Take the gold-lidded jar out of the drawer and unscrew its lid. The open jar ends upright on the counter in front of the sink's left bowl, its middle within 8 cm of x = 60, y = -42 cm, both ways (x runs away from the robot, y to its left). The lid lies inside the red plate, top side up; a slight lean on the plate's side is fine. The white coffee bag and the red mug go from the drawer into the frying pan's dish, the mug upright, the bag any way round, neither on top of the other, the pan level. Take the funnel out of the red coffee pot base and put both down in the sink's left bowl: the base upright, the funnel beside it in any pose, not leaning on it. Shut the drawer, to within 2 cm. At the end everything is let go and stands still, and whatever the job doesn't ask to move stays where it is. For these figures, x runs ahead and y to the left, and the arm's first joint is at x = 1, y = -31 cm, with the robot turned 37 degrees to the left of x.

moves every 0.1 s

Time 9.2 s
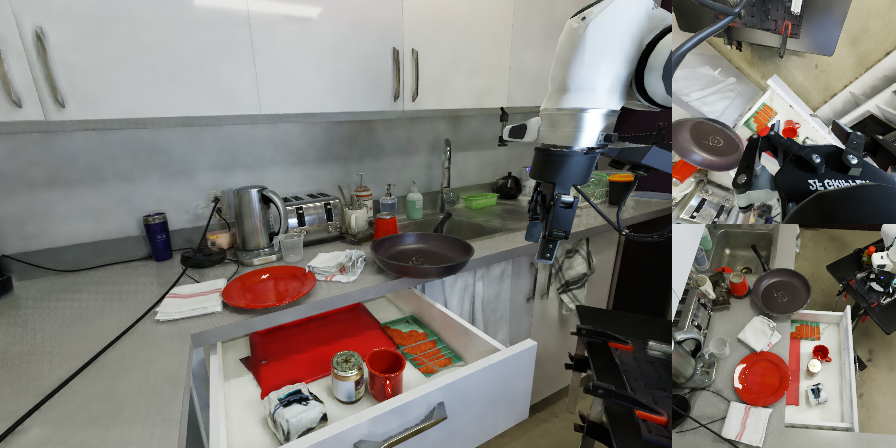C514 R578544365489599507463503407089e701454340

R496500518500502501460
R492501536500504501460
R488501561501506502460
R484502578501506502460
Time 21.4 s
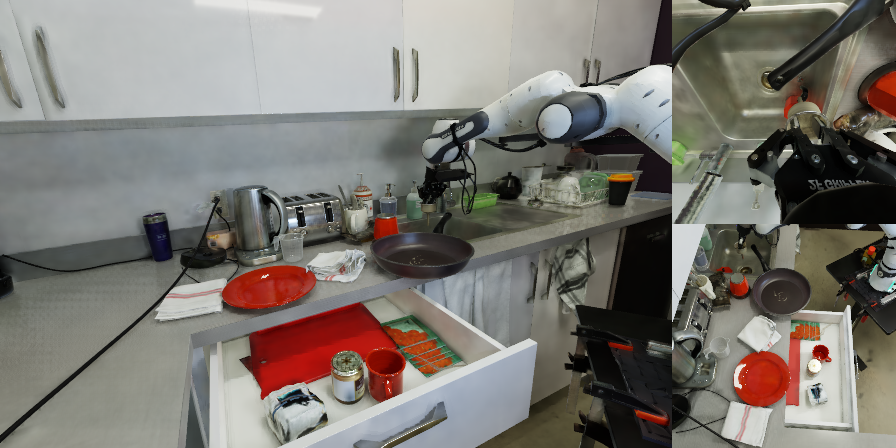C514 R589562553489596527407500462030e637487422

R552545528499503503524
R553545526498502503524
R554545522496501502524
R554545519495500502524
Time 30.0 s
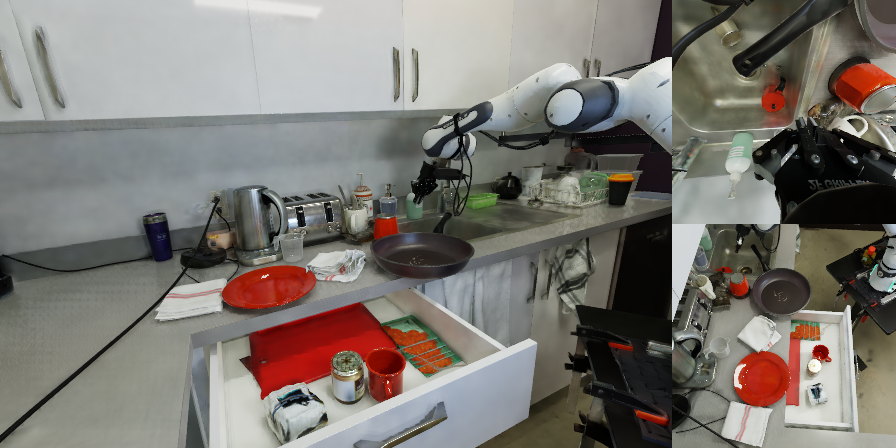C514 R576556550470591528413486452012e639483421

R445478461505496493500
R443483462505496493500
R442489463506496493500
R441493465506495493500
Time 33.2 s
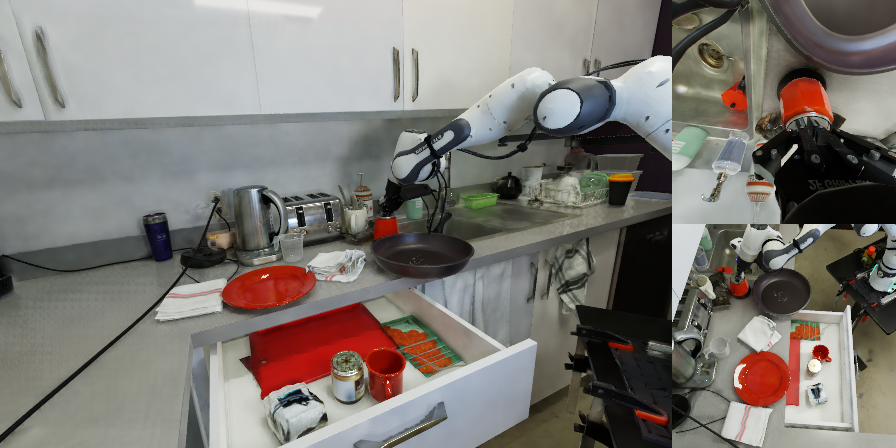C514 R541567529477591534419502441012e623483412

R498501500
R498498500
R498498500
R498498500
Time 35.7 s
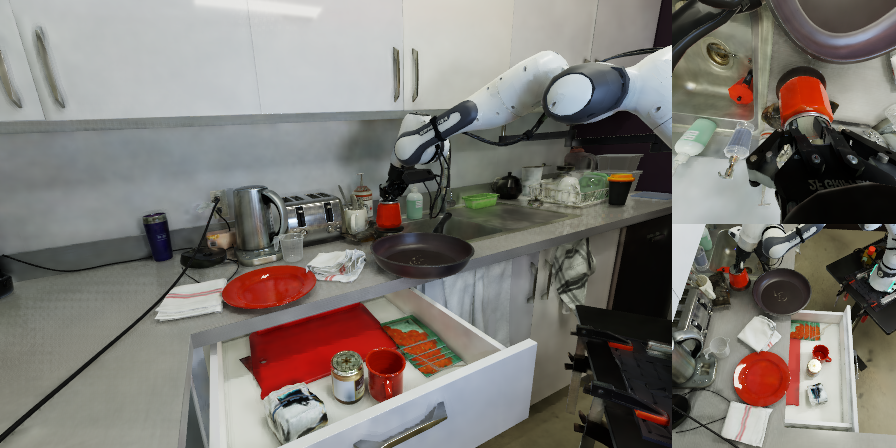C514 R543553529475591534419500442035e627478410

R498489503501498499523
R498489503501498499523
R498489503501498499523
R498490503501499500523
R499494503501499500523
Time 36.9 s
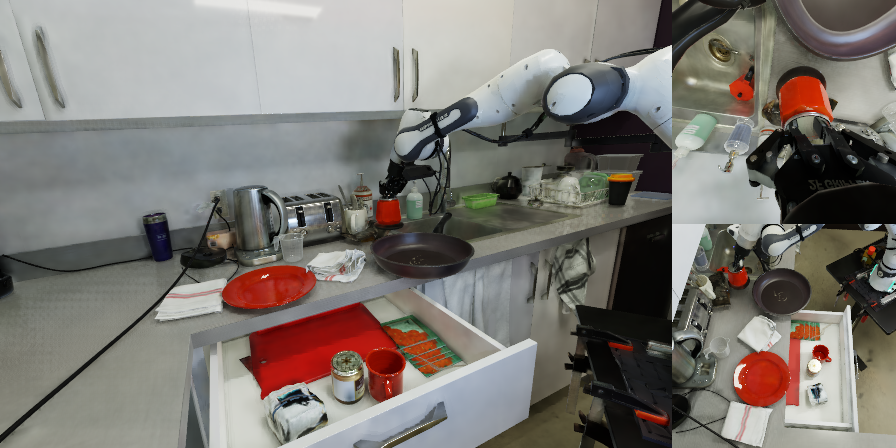C514 R543550530475591534420501440035e627478410

R499502500500500500523
R499501500500500500523
R499501500500500500523
R499500500500500500523
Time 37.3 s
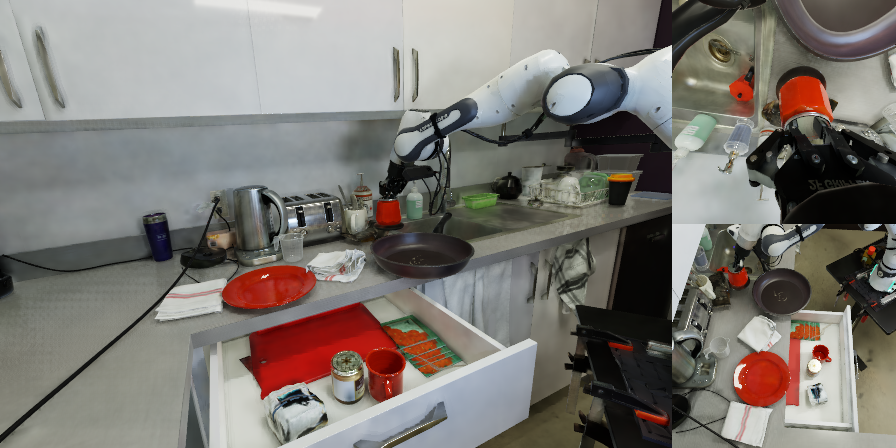C514 R543551530475591534420501440035e627478410

R499499500500500500523
R499499500500500500523
R512498513500502500523
R524497525500504500523
R541497540500506500523
R552498550500507500523
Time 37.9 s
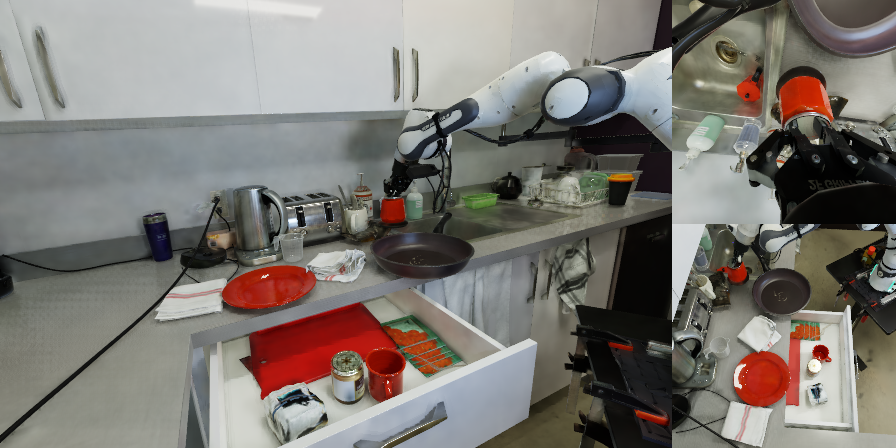C514 R548550535476591535418500443035e628479412

R558501553500508500523
R559504552501509500523
R558510547501509500523
R558514542500510500523
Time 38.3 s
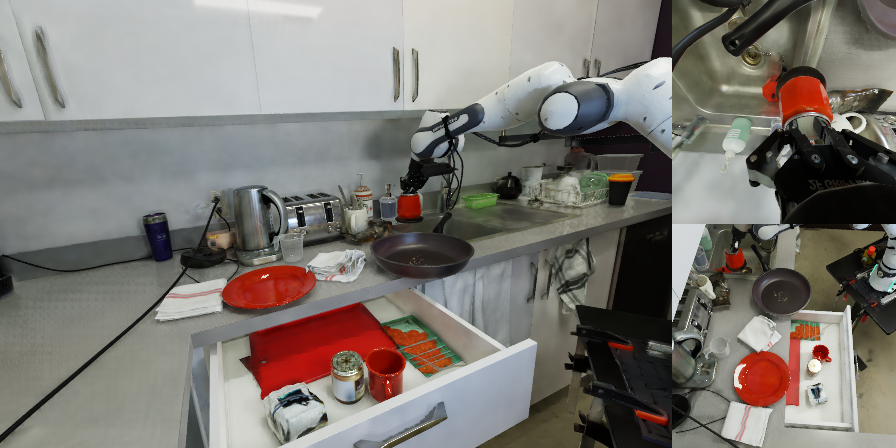C514 R570551552480591538412501452035e634484419

R558522537500510500523
R559526534500510500523
R558533530500510500523
R556538529501511501523
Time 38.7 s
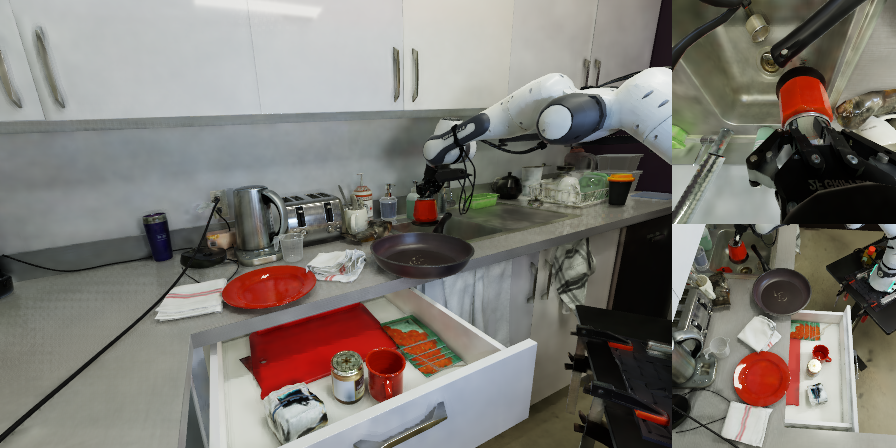C514 R589560561485591537408501461035e638489424

R554542528502511501523
R553546527503511501523
R553547527503511501523
R553547526503511501523
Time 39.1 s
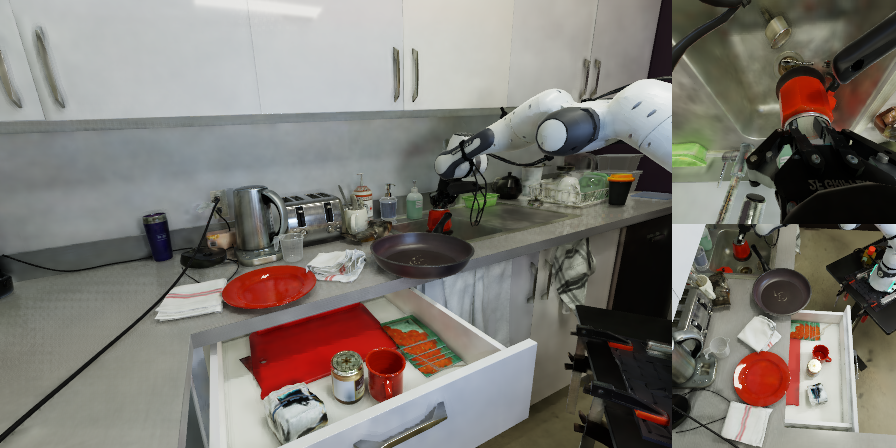C514 R607574568489592539404501471035e642495429

R554546527503511501523
R554545528503511501523
R551546529503511501523
R548548529503511501523
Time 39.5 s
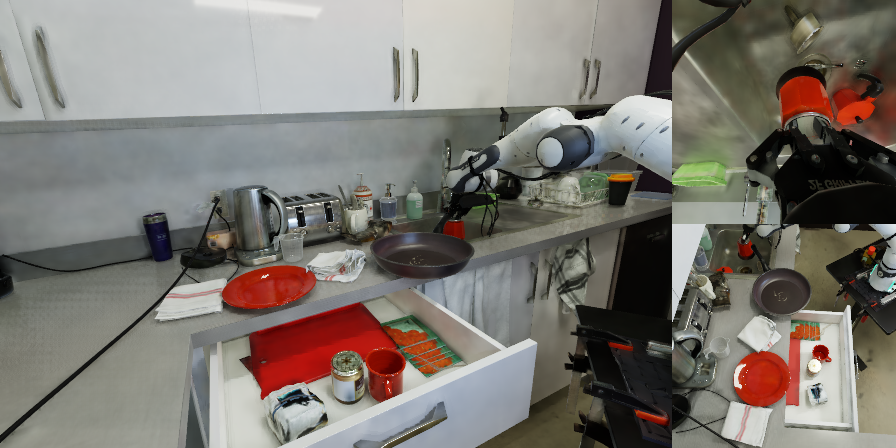C514 R624588574493592539402501479035e647504433

R535545525503509501523
R524541521504507501523
R511535515504505501523
R503529511504504501523
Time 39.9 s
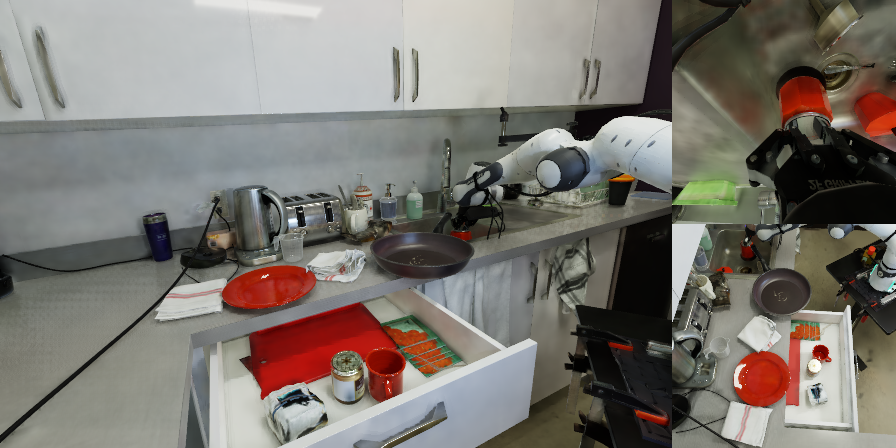C514 R633602577495592539401501484035e651516437

R500526507503504501523
R500524505503504501523
R502524503503504501523
R503525502503503501523
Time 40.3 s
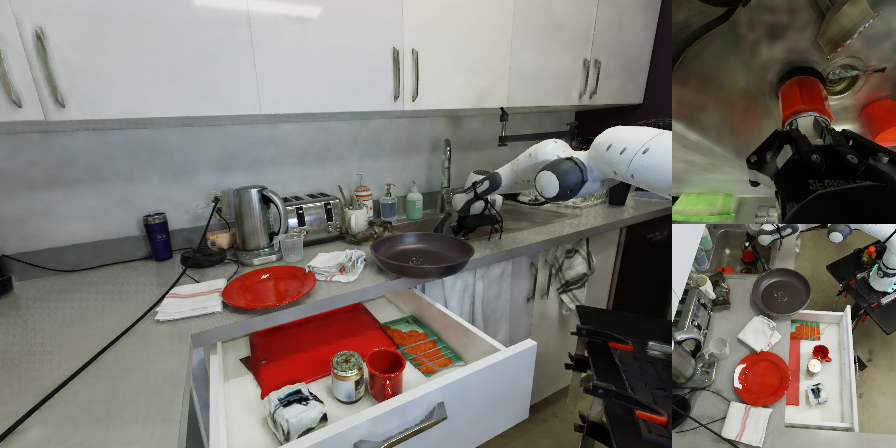C514 R633610577495592540401501484035e651522437

R502517502503503501523
R502509503503503501523
R501503504502503501523
R501502503502503501523
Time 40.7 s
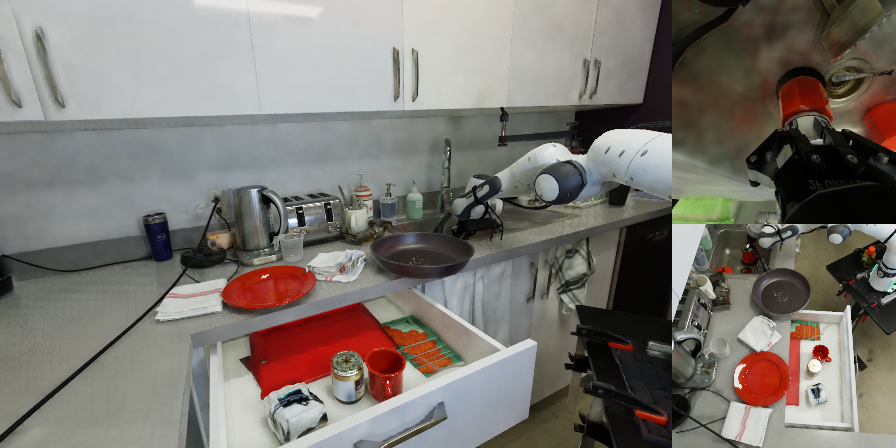C514 R633612577495591541401502484035e651524437

R501502503502503501487
R501502502502503501487
R501502502501503501487
R501502501
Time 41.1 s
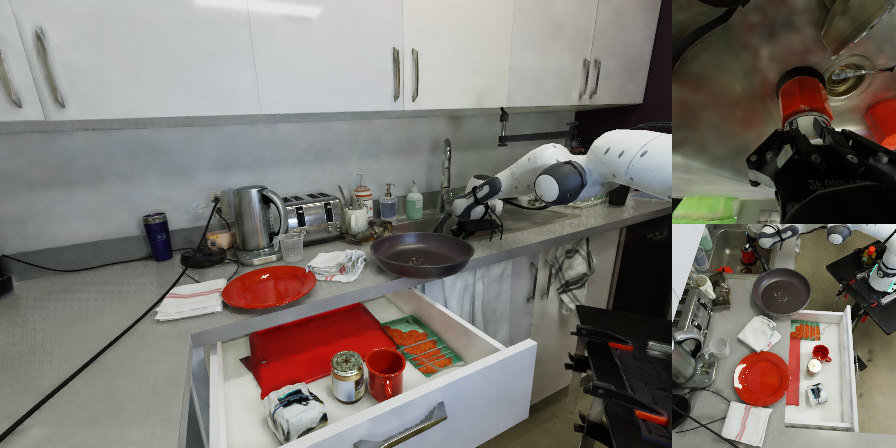C514 R633612578495591542401501486029e651524437

R501502500500501500488
R502505498
R502506497
R500500500500500500500
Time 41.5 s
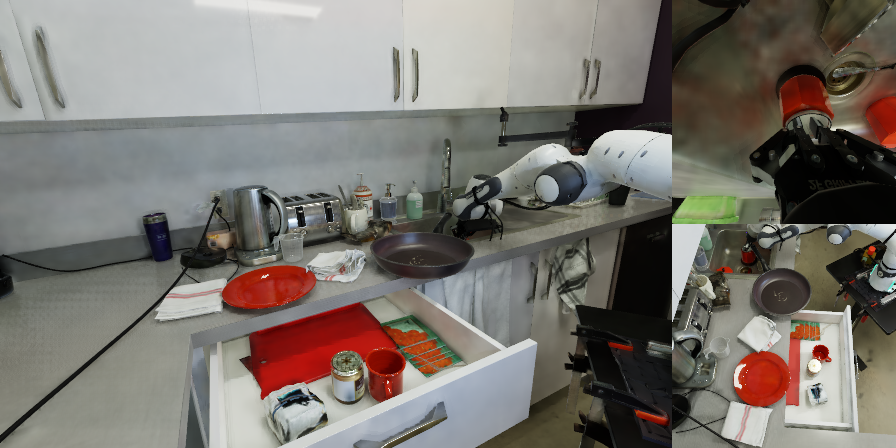C514 R633612578495590543401500487022e651524437

R500500500
hold
hold
hold
R500487496
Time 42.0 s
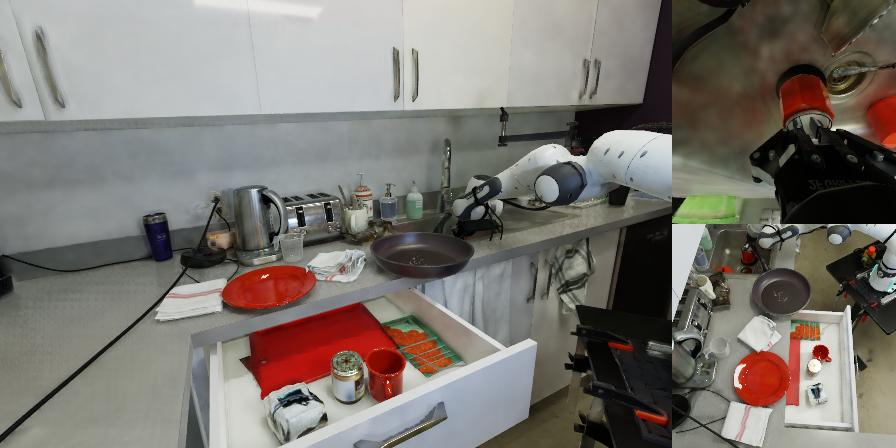C514 R633612579495590543401500487022e651524437

R500475493
R495464487498498500500
R490457480496497500500
R474451470493493499500
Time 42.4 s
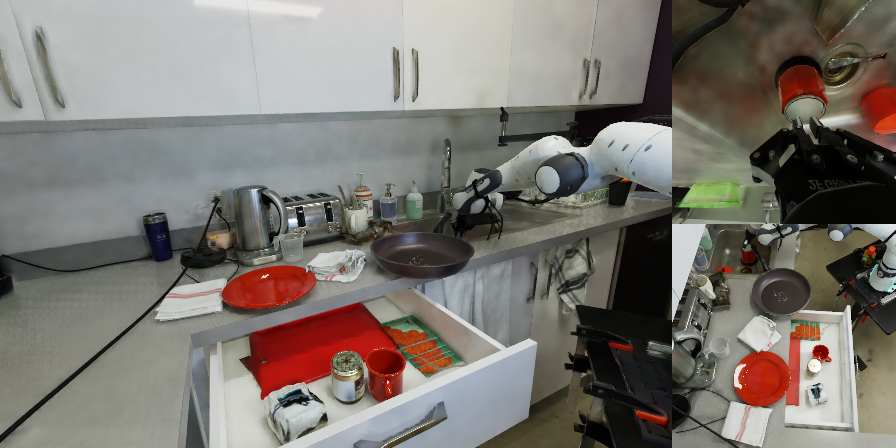C514 R632603580494589545401499487022e650517436

R459449461490488498500
R448449451487485497500
R443449446486483497500
R444451442486483496500
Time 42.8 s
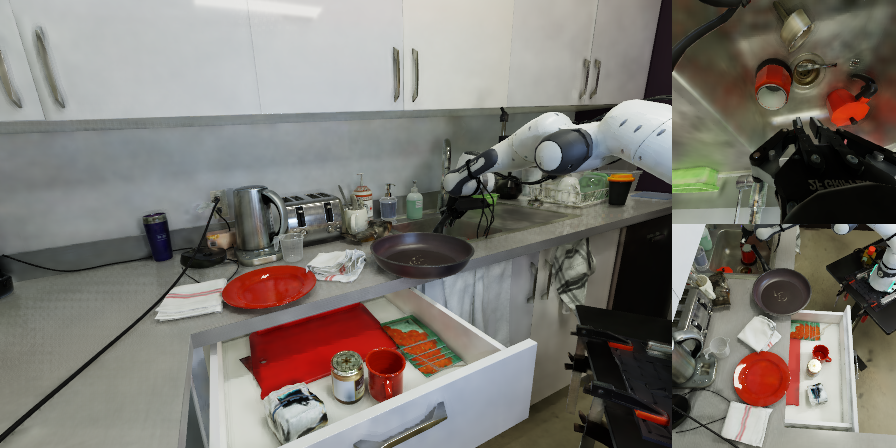C514 R615588571489592537403498476022e646504433

R447453440487483496500
R449456437487483495500
R451459436488483495500
R452462433489484494500
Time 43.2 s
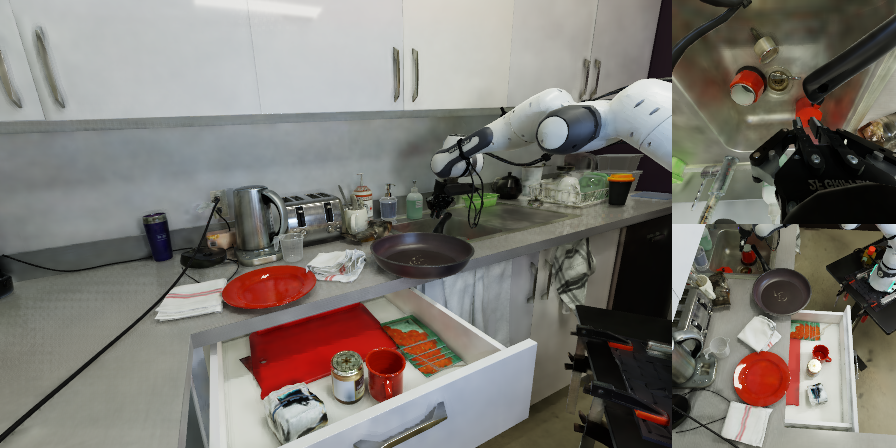C514 R596574558486595527407497463022e641492427

R453464431490485494500
R454468428491485494500
R455471425492486494500
R458474423493487494500
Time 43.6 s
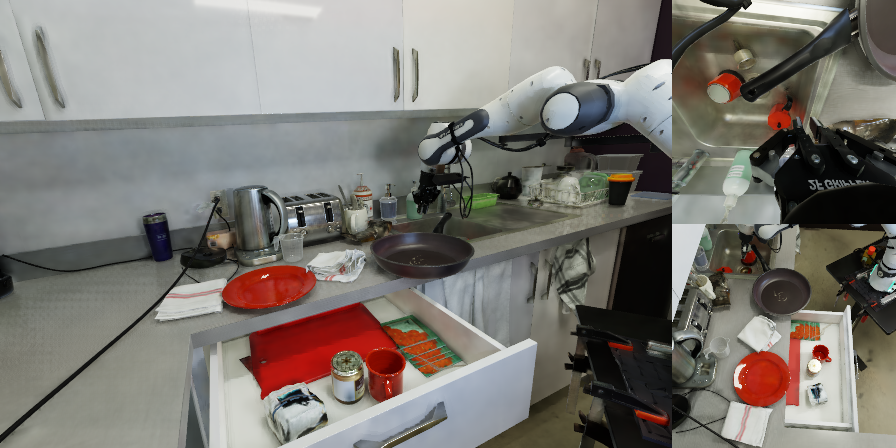C514 R578565541486597519413497451022e636483419

R460477421493488494500
R463479420494489493500
R464481419495490493500
R466483418495491494500
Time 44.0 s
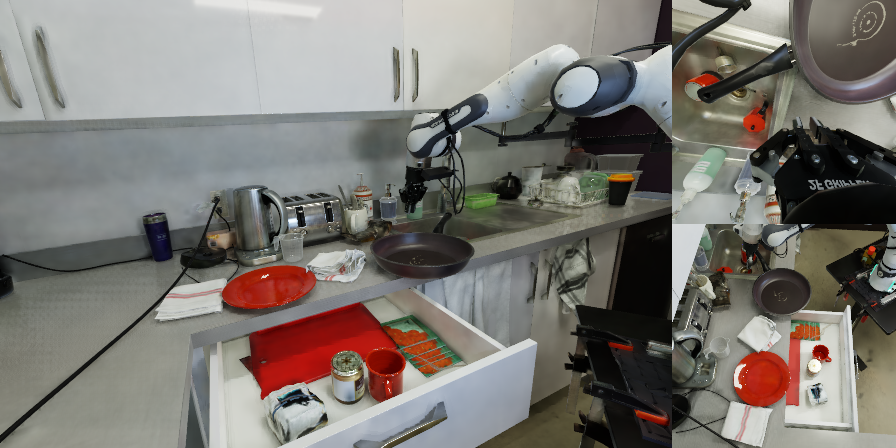C514 R561559521488598514420499440022e632475410

R467485418495492494500
R469488418496492494500
R471490418497492494500
R471493418497493494540
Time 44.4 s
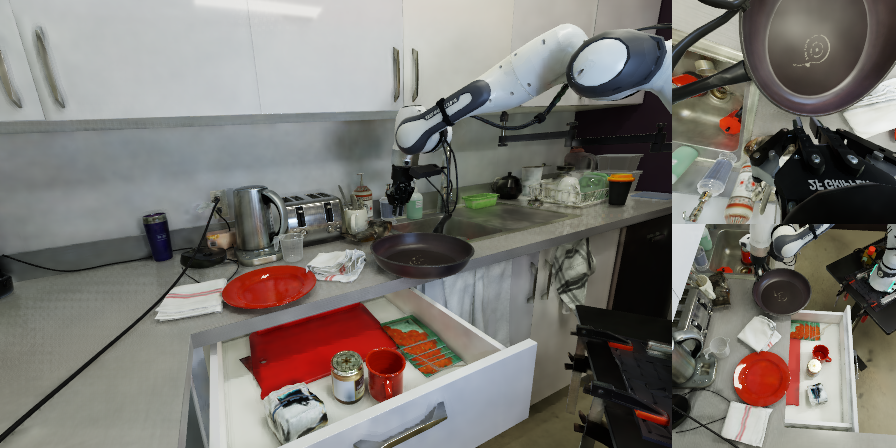C514 R546556498489599511426499433023e630468401

R472495419497493494540
R473498420498493494540
R474501421498493494540
R476505422498493494540
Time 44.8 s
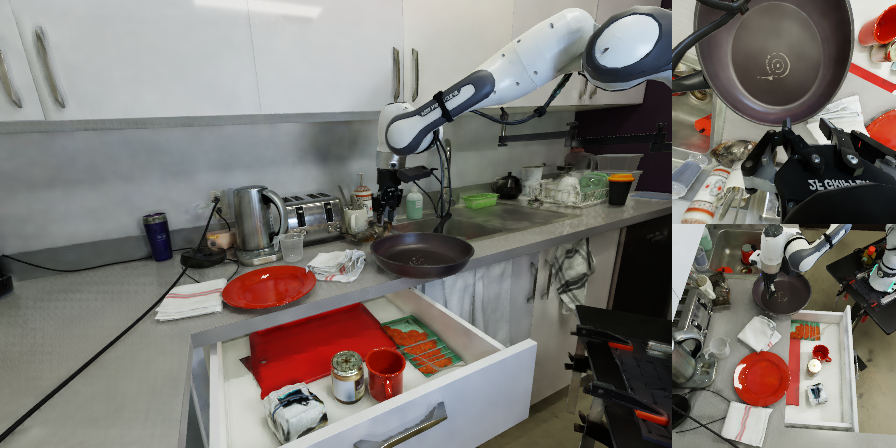C514 R532557475492599508431500427060e627465394

R476508423498493494534
R477512425498493494524
R477515426499494495514
R478519428499494495500
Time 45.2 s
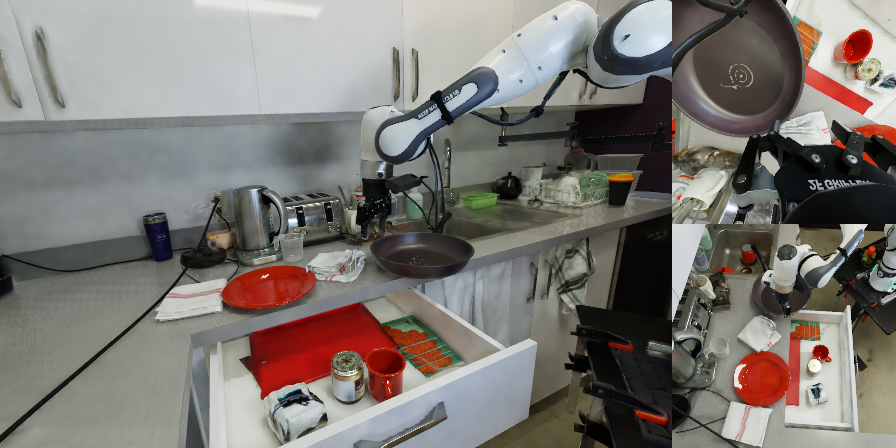C514 R520562452495600505438501422089e623464388

R477523430499494496500
R476528433500493496500
R475533436500493497500
R474539439500494498500
